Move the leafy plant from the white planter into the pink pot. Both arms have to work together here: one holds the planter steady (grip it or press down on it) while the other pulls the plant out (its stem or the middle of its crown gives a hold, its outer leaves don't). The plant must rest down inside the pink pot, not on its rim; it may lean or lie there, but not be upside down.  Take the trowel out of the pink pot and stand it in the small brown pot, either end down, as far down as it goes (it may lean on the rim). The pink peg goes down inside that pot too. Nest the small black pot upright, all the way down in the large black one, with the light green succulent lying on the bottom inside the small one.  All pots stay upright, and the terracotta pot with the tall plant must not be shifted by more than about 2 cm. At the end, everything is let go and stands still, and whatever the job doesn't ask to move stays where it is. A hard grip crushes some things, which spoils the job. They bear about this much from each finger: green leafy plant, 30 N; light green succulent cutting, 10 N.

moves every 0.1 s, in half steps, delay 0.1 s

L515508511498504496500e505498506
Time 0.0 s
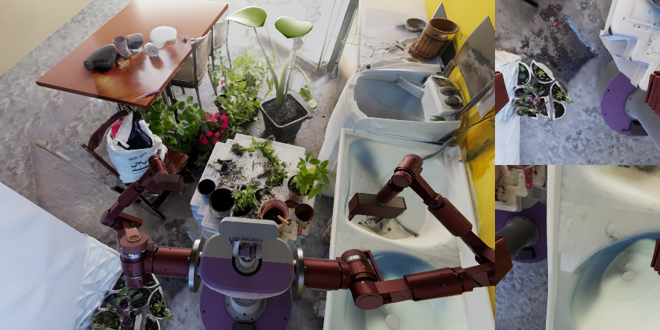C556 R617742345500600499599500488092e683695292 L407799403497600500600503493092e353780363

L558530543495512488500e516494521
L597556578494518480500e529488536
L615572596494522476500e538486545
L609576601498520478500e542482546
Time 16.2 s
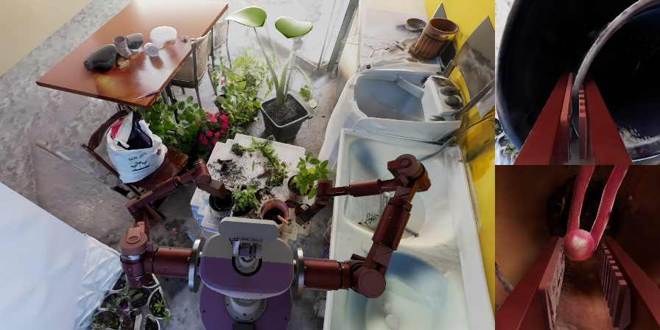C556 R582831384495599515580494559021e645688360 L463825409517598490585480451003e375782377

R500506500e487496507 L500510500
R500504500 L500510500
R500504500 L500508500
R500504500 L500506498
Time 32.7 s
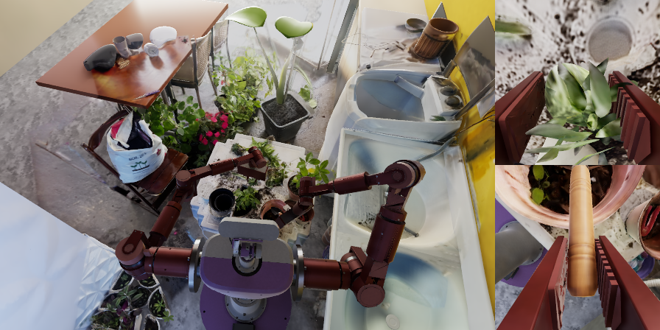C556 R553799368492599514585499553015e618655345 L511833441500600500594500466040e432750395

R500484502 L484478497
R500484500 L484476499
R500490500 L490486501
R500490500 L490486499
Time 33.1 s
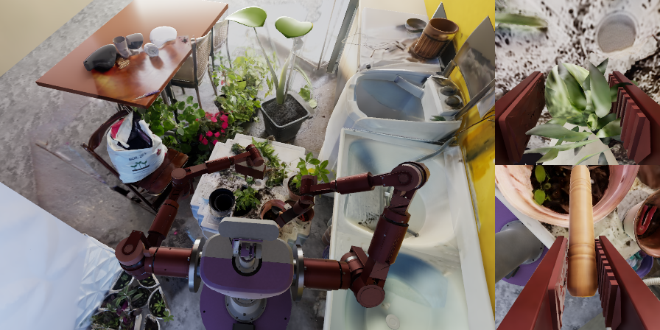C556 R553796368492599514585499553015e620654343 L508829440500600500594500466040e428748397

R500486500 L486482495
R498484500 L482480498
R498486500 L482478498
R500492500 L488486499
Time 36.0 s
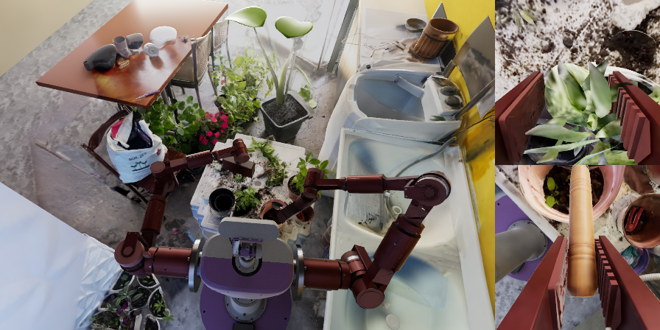C556 R553782367491599514585500553015e627651334 L491812428499600498591500458040e406743399

L434520409500520500500e418542485
L434516411502518500500e420540481
L441512419502516498500e430534478
L454506436502512498500e444526481
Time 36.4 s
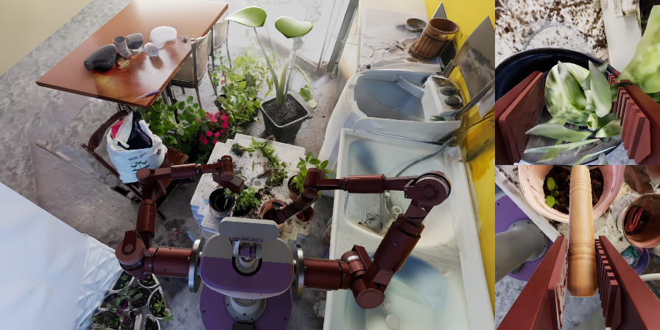C556 R553782367491599514585500553015e627651334 L476815407500600499583500445040e390751396

L471502462500506500500e469516489
L489502487e490506495
hold
hold
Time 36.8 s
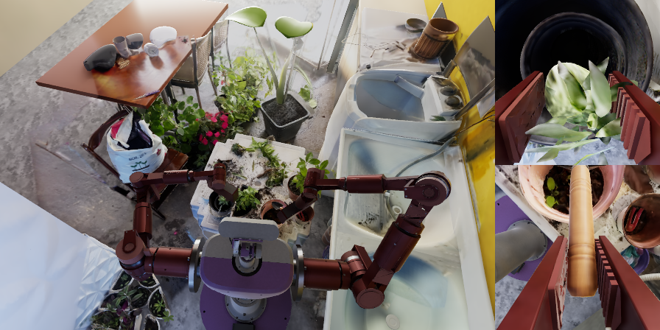C556 R553782367491599514585500553015e627651334 L474815404500600499582500443040e385753395

hold
hold
R504504502498508500490e498500500
R520514502490530501490e496500504
R538524503480556502490e495502508
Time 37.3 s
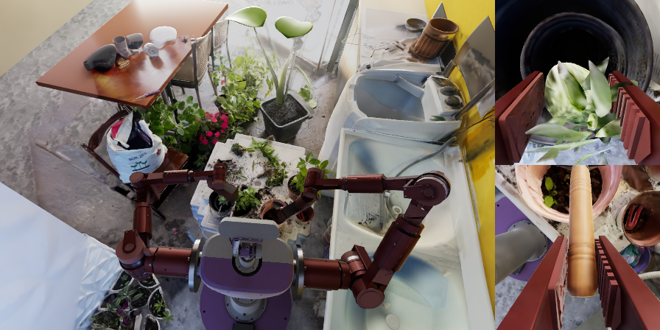C556 R556784368493599510592503538015e626651335 L474815404500600499582500443040e385753395

R551532506476576500490e493502511
R555534509476586498490e489502513
R557530511476588498490e489502513
R553526513480580498490e491502511
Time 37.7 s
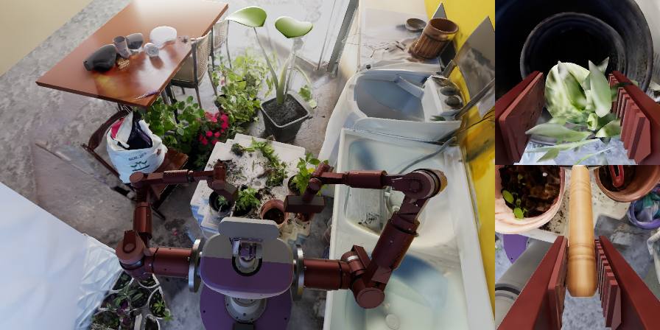C556 R568791370496600496596503473015e624651336 L474815404500600499582500443040e385753395

R543520512486564495490e491500509
R527512508492538497490e495500507
R510504503498514498490e498500502
hold
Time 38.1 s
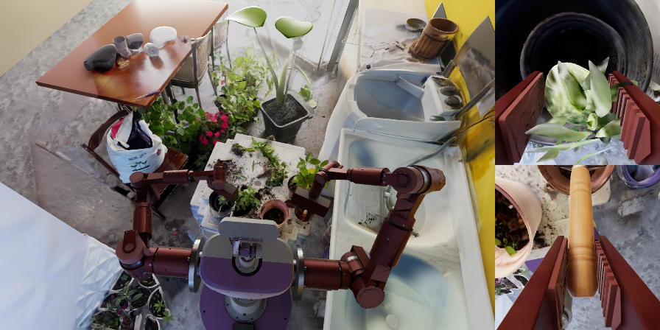C556 R573793371496600492587499450015e623651338 L474815404500600499582500443040e385753395

hold
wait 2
R500510500 L498512502
R500520500 L498524502
R500524500e508518521 L498528502
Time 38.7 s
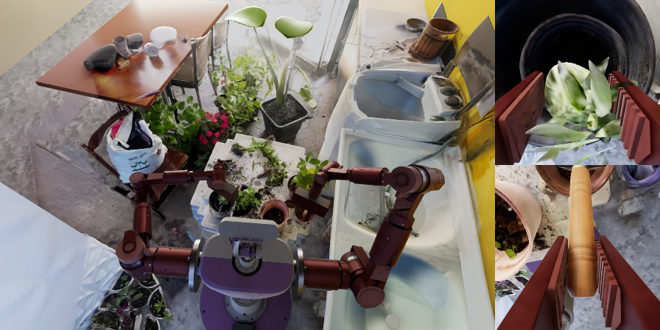C556 R572795372496600492587500450015e623652339 L474817404501600499583499444040e384754394

R500524498e512520523 L498528502
R498516498 L498516500
R500516500 L498516500
R500522500 L498524502
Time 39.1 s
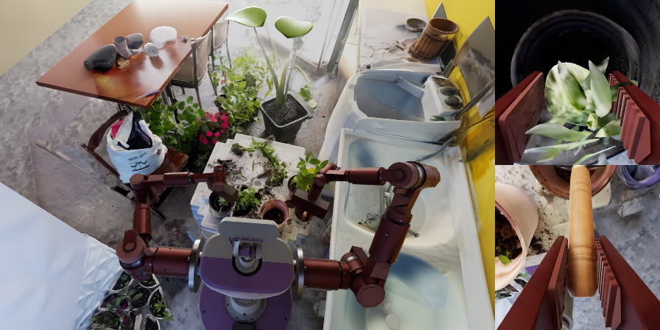C556 R572799372496600492587500450015e623655343 L473822405501600499583499444040e384757393

R500524500 L498528502
R500524500 L498528502
R500514498 L498518500
R500514498 L500516500
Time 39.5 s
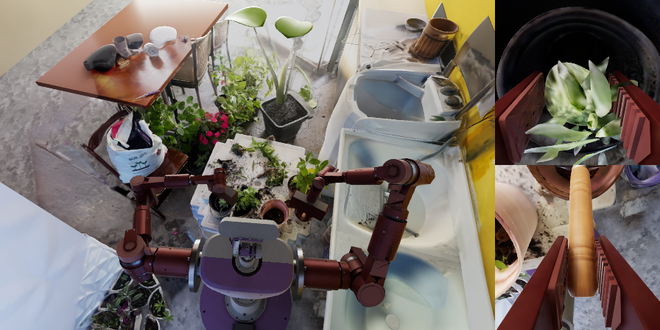C556 R572803371496600492587500450015e622657346 L473827405500600499583499444040e383759392

R500518500 L500520500
R502518500 L500520500
R500516500 L500518500
R500514498 L500516500e499518494
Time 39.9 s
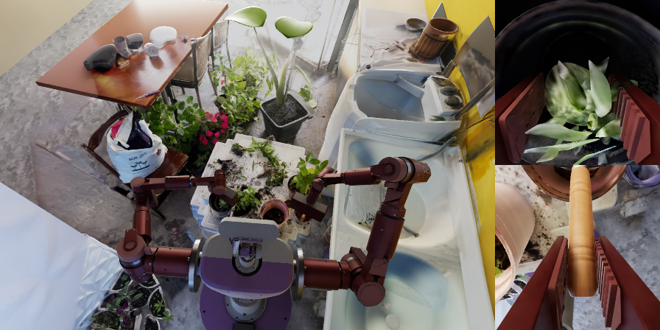C556 R572807371496600492587500450015e621658349 L473831405500600499583499444040e383761391

R500512500 L500514500e499518494
R500510500 L500512498
R500508498 L500510500
R500508500 L500510500
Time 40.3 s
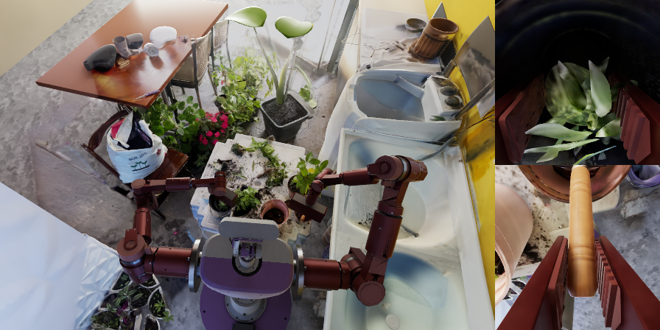C556 R572809371496600492587500450015e620659350 L473834405500600499583500444040e383763391

R500510500 L500510500
R500508500 L500510500
R500506500 L500508500
R500506500 L500508500
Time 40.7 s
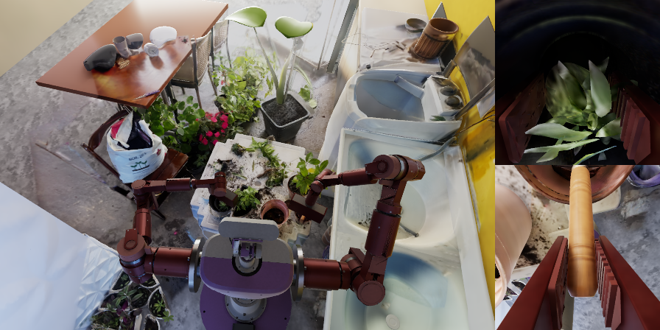C556 R572811371496600492587499450015e619660352 L473835405500600499583499444040e383764390

R500506500 L500508500
R500506500 L500506498
R500506500 L500504498
R500504498 L500506500
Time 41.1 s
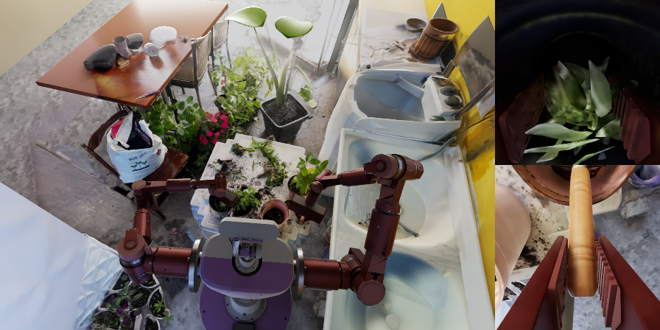C556 R572812371496600492587499450015e619661353 L473837405500600499583499444040e383764390

R500504500 L500506500
R500504500e508506503 L500504500
R500504500e508506503 L500504500
R500504500 L500506500
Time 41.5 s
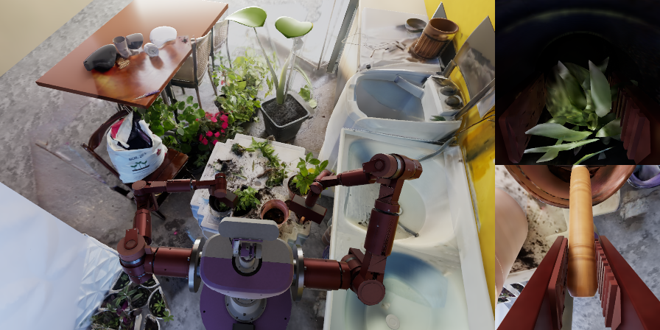C556 R573813371497600492587499450015e619661353 L473838405501600499583499444040e383765390

R500504500 L500506500
R500504500 L500504500
R500504500 L500504500
R500504500 L500504500
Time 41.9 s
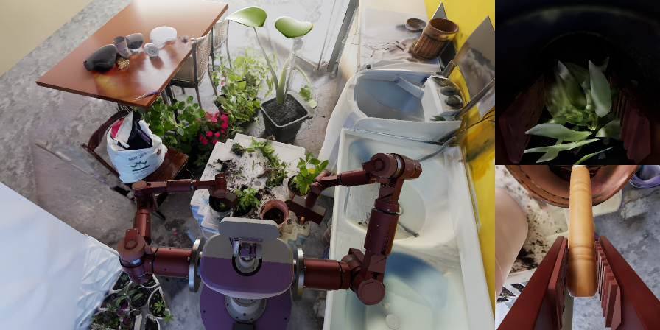C556 R572814371496600492587499450015e619662354 L473839405501600499583499444040e383765390

R500504500 L500504500
hold
hold
hold
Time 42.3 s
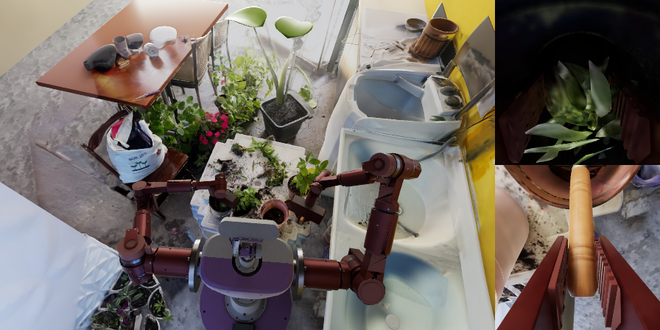C556 R572814371496600492587499450015e619662354 L473839405501600499583499444040e383765390

hold
R500500500500500500522 L500500500500500500506
R500500500500500500522 L500500500500500500506
R500500498500500500508
hold
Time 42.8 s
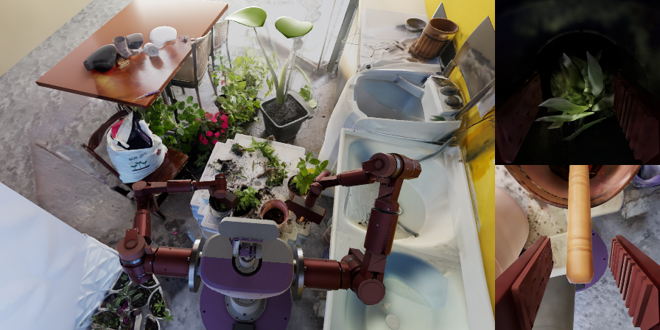C556 R572814371496600492587499450036e619662354 L473839405500600499583499444045e383765390

hold
hold
R500488502 L500490500
R502476502 L500482500
R500472502 L500480500
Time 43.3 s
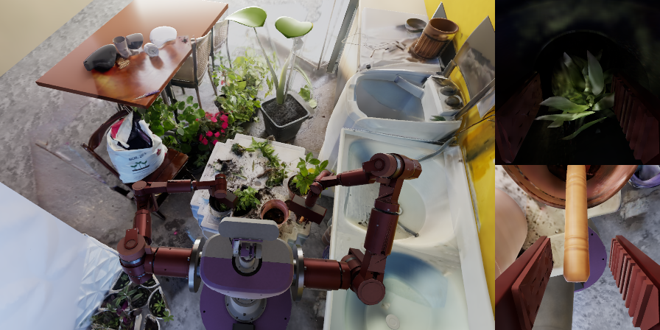C556 R573812372497600492587499450036e620661353 L473838405500600499583500444045e383765390

R500472502 L500478500
R500482502 L500486500
R500482500 L500486500
R500476500 L500480500
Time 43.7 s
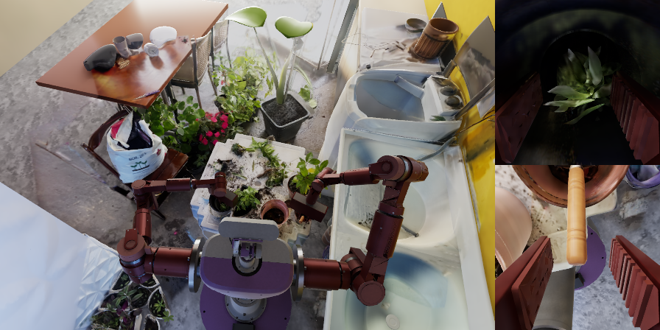C556 R573807372497600492587499450036e622659349 L472835405500600499582500443045e383763391

R500472502 L500478500
R500472502 L500478500
R500482500 L500486500
R500482500 L500486500
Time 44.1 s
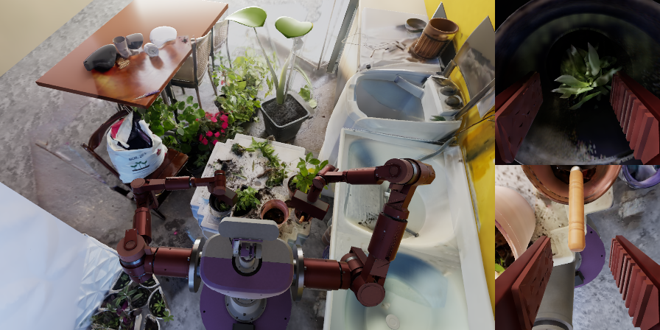C556 R573802372497600492587499450036e624656345 L472830405500600499583500444045e383761391

R500476500 L500480500
R500472500 L500478502
R500472500 L500478500
R500482500 L500486500
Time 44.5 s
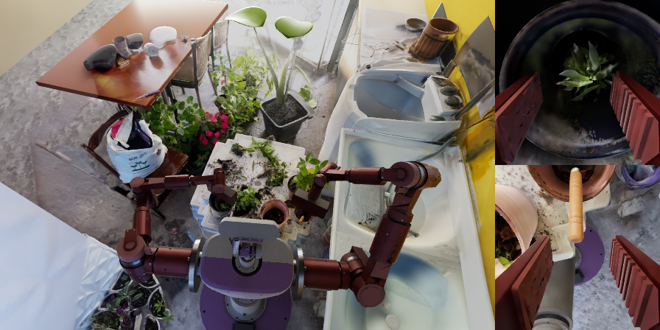C556 R573797372497600492587499450036e625655342 L472826405500600499583500444045e383760392

R500482502 L502486500
R500476500 L500482500
R500472500 L500478500
R500472500 L500478500
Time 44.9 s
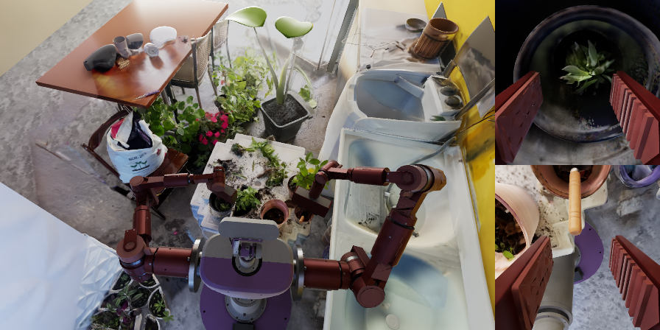C556 R573792372497600491587498450036e627654339 L472823406500600499583500444045e383758393

R498482500e517502490 L500486500
R498482500e517504492 L500486500
R500474500 L502480500e504502500
R500472500 L502478500e504502502
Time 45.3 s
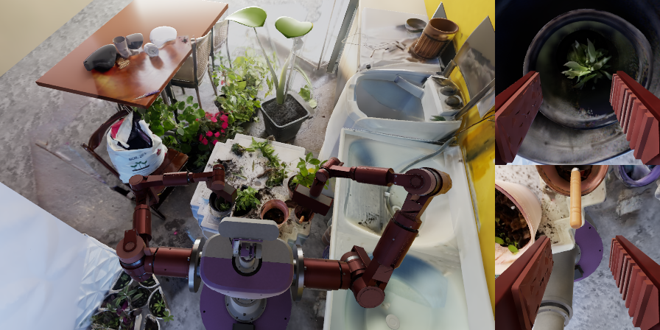C556 R573787372497600491587498450036e630653336 L472818406500600499583500444045e383757393

R500472500 L500480498
R500482500 L500488500
R498482500 L500486502
R500476500 L500480500
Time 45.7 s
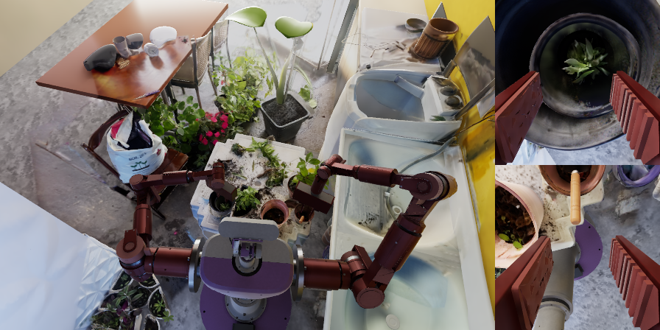C556 R573782372497600491587498450036e632652332 L472815405500600499583500444045e384756394

R500472500e519504488 L500478500
R500472500e521506490 L500478500
R500482502 L500486500
R500494502 L500496500
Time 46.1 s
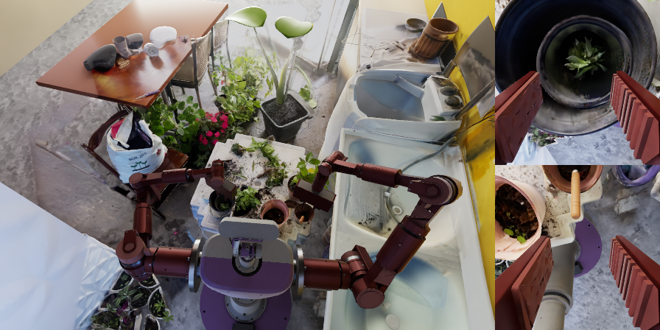C556 R573777372497600491587499450036e634652330 L472811406500600499583500444045e384754394

hold
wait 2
L504500504e506498501
L513504513496496502500e521494506
L526506522491492507500e543490512
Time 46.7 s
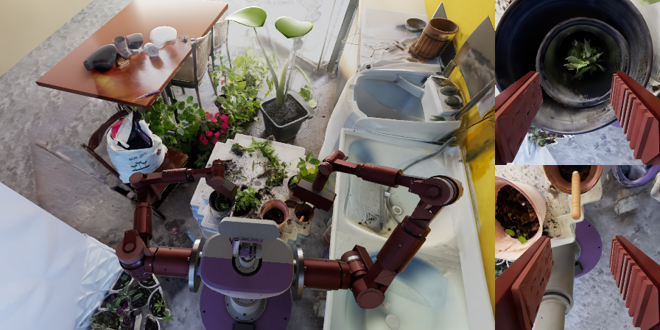C556 R573777372497600491587499450036e634652330 L474811408499600497584499446045e389753396

L537506531487488507500e562484517
L545506534485484507500e572480516
L549502536483482510500e582476515
L551498536483482510500e587474512
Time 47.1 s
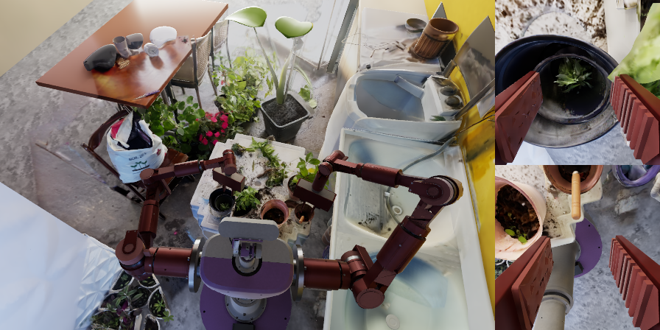C556 R573777372497600491587499450036e634652330 L484812415494599484590499457045e403749398

L553494531487482507500e583472507
L550494526488484505500e577474503
L544492520490486505500e566478498
L531492515492488503500e552484497
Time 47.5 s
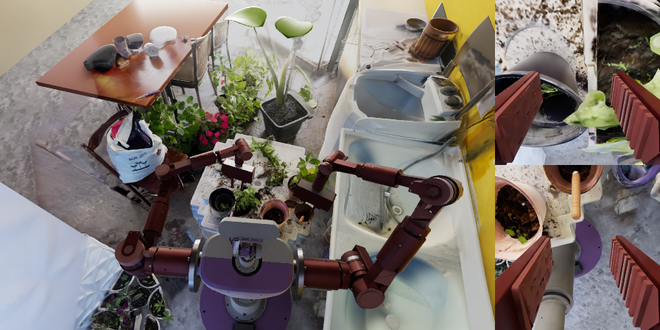C556 R573777372497600491587499450036e634652330 L493811420492597475595499468045e416745399

L519494508496494500500e530490497
L508498501e512496499
hold
hold
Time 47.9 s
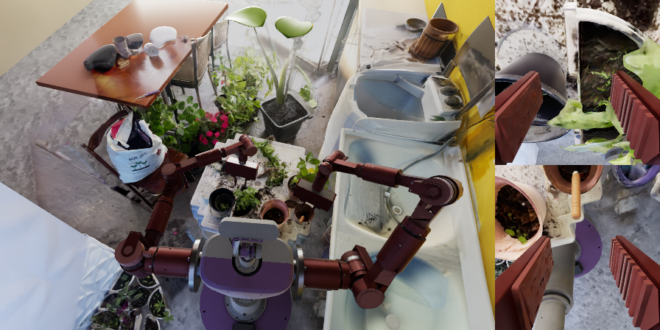C556 R573777372497600491587499450036e633652331 L495810421493596473595499470045e421743399

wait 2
R487504507502496500500e487500511
R450512526510484495500e445494535
R407524538515474491500e401492559
R378536533515468493500e377498567
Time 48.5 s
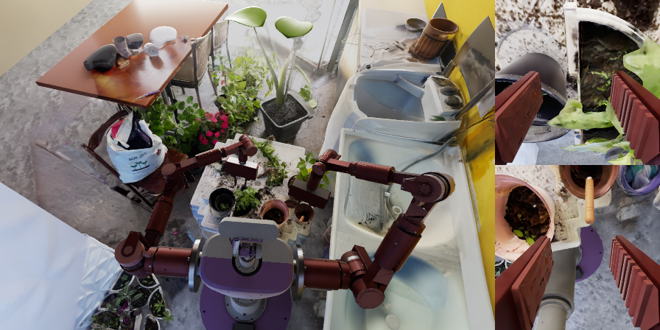C556 R562779377500600498591499459036e624651336 L495810421493596473595499470045e421743399

R381538517514468495500e385506556
R418528503508478497500e421508535
R466514499502492500500e467504513
R496504500
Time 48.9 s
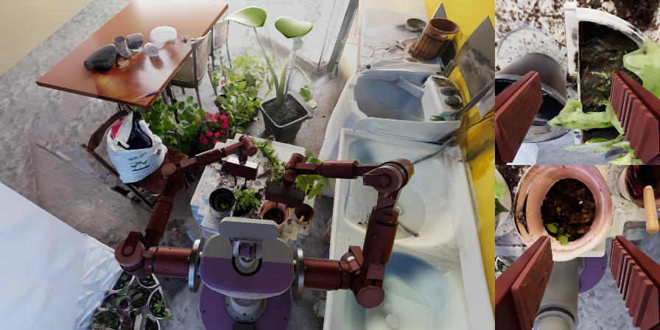C556 R544785379502600505597499475036e606652345 L495810421493596473595499470045e421743399

hold
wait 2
R485506515502496498500e481504510
R446522553510486495500e439518534
R399542585518474494500e392538554
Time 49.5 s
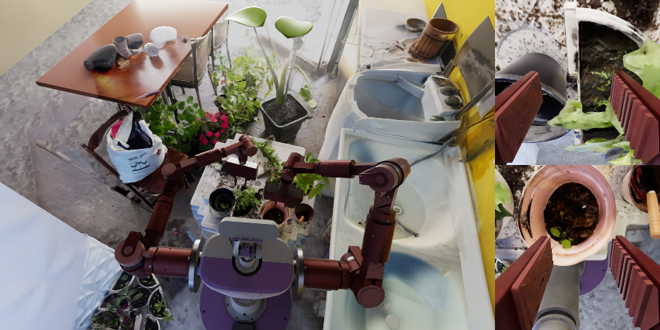C556 R540787385503600508598499478036e598655348 L495810421493596473595499470045e421743399

R358558593522466496500e365556558
R336564577522464498500e358568549
R348558548516468501500e378566533
R397538521510478501500e423546517
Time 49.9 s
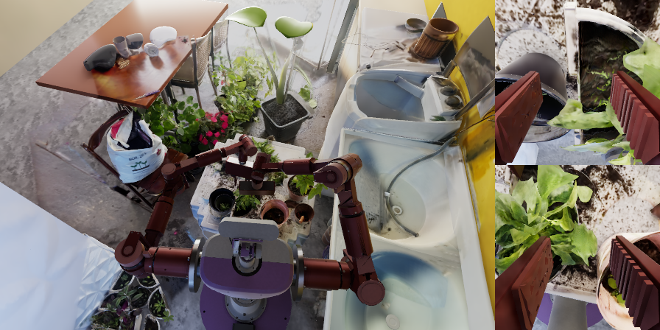C556 R505800402499597525600499505036e575666357 L495810421493596473595499470045e421743399

R460516504504492500500e470518505
R492504499
hold
hold
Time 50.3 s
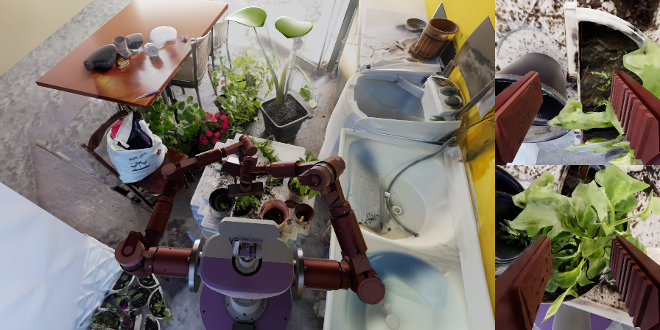C556 R502801402499597526600499508036e568669359 L495810421493596473595499470045e421743399

hold
R502508502500498500538 L500508500500500500485
R502516504500498500538 L498516502500498500485
R502516502500498500515e523526530 L498518502500498500495
R502514502e531532535 L500516500
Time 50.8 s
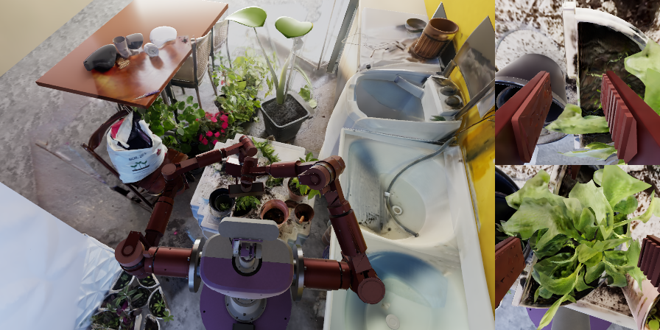C556 R503804404499596526600499509074e570672361 L495813421493596473596499471032e421744399

R500514502 L500516500
R500512502 L498514500
R500508502500498500500e520524522 L498510500
R500508500e527530528 L500510500
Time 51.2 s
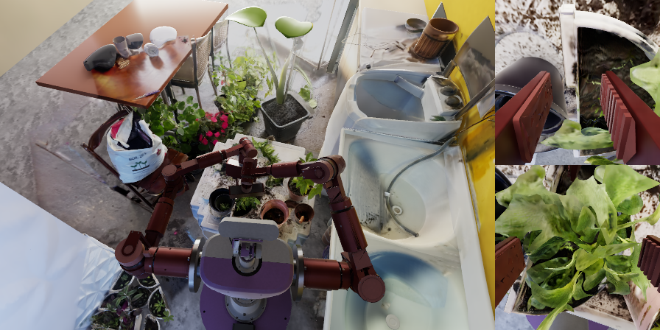C556 R503806404499596526600498510074e573676365 L495815421493596473596499471031e421745399

R500510500 L500510500
R500508500 L500510500
R500508500e518524519 L500508502
R500508500e522530522 L500508500
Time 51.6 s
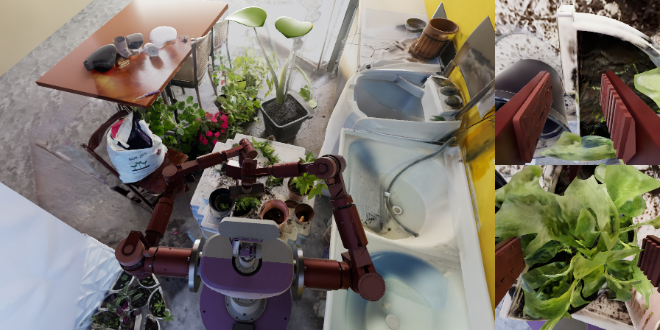C556 R503808404499596526599499510074e576680369 L495818421493596473596499471031e421746398

R500506500 L500506500
R500504500 L498506500500498500500
R500504500e515522515 L500506500
R500504500e520528518 L500506500
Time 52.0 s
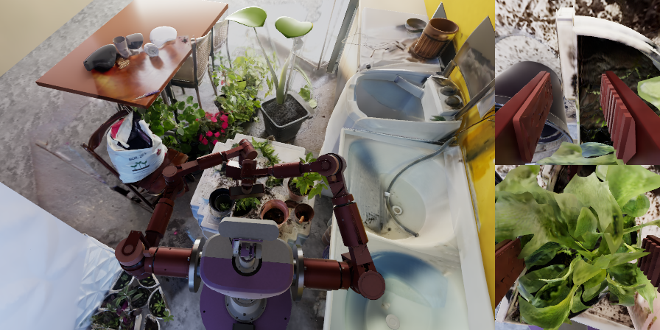C556 R503809404499596526599499510074e578684372 L495819421493596473596499471031e421747398

R498506498 L500504500
R500506500 L500504500
L500506500
R500504500e517526515 L500506500
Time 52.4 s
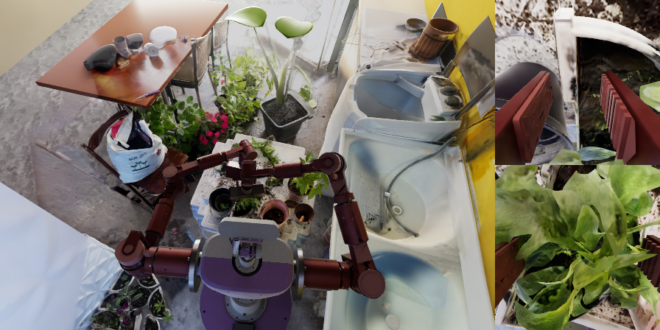C556 R503809404498597526599499510074e580687374 L496820421493596473596499471031e421747398

R500504500e520534518 L500504500
R500506498 L498504500
R500504498 L498504500
R500504500 L500506500
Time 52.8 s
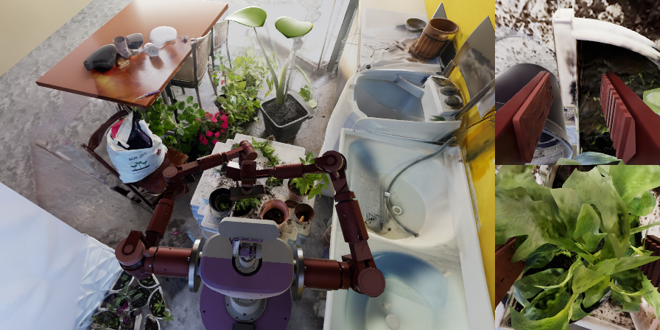C556 R503810404498597526599499510074e583692376 L496821421493596473596499471031e421748398

R500504500e513526513 L500504500
Re513524511
hold
hold
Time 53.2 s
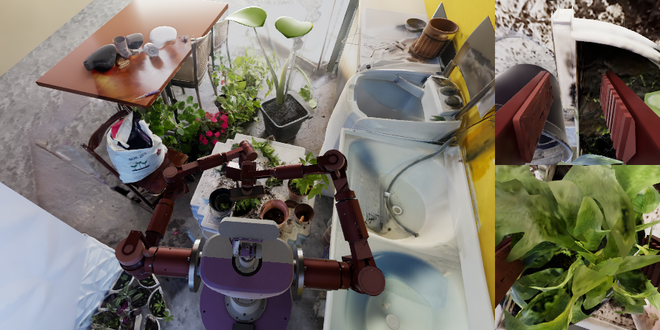C556 R503811404498597526599499510074e584694377 L496821421493596473596499471031e421748398

hold
R500500500500500500461 L500502500500498500469
R498500500500500500461 L500502500500498500469
R500500500500500500483 L496502502500498502490
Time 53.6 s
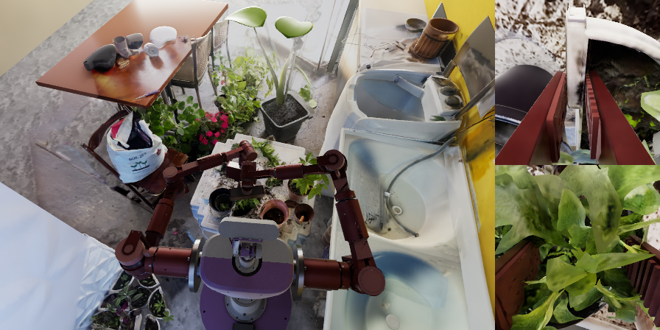C556 R503811404498597526599499510040e584694377 L496821421493596473596499471011e421748398

R500500500500500500495 L500496502500500502490
L500500502500500500490
hold
R500500500500500500506
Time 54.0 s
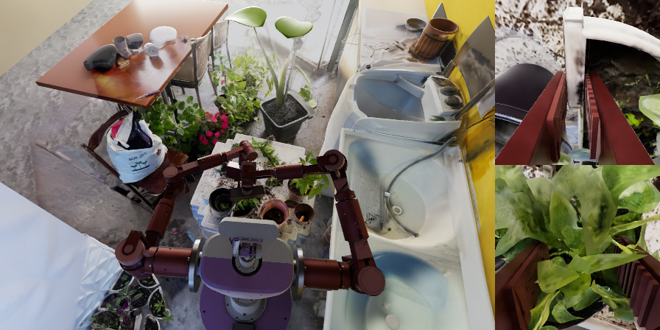C556 R503811404498597526599499510040e584693377 L495821421493596473596499471011e422748398

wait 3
R500488500
R500476500
R500472500
R500478500e516508505
R500478502e517512507
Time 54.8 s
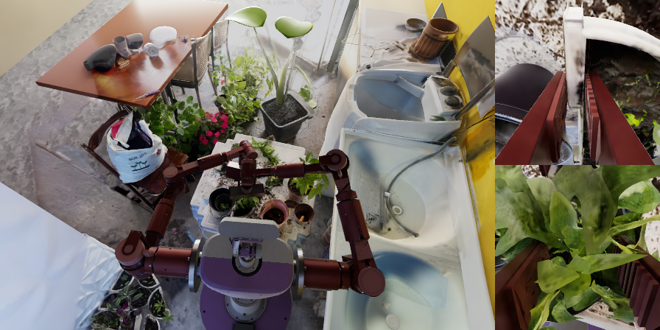C556 R503806404498596526600499510040e585692377 L495821421493596473596499471011e422748398

R500476500
R500474500
R500478500
R500478500
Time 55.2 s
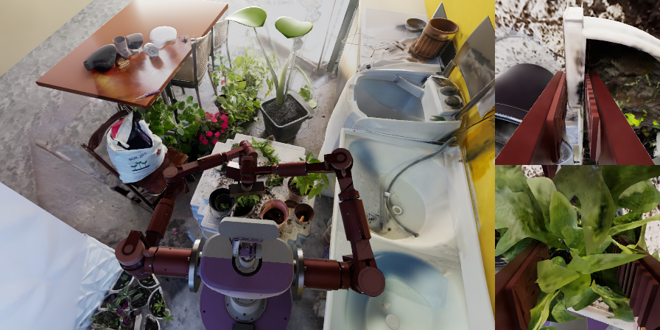C556 R503801404498597526600499510040e588692377 L495821421493596473596499471011e422748398

R500474502e512502501
R500472502e512502503
R500478500
R500478500
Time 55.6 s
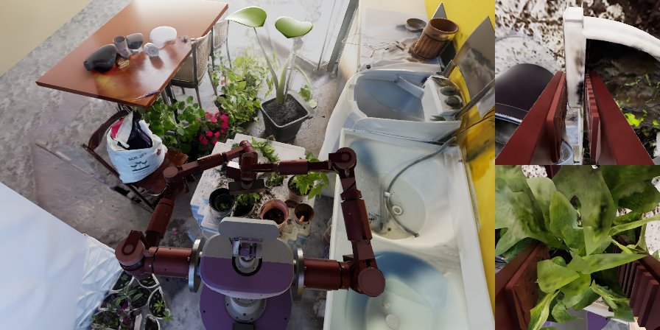C556 R503795404498597526600499510040e589691376 L495821421493596473596499471011e422748398

R500474500
R500472500
R500478500
R500490500e506506503
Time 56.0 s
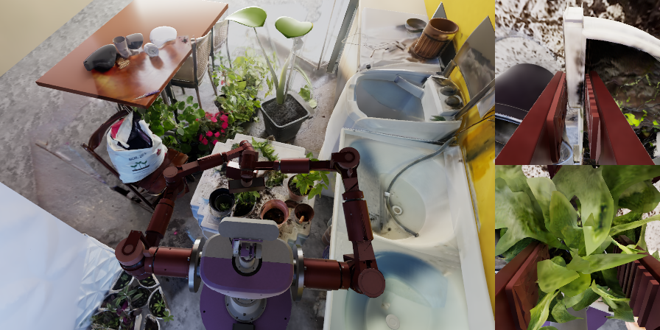C556 R503791404498597526600499510040e590689376 L495821421493596473596499471011e422748398

Re505510506
hold
hold
hold
